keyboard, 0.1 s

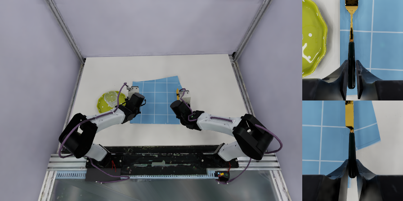R 151 891 443, 1 62 79, 100 -4 1, 14. L -130 899 468, -4 70 72, 100 4 2, 13. Camera 955, -3 87 50, 100 3 0

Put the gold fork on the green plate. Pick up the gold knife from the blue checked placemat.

R> a1 r1 x14 L> d1 r1 w1 x13
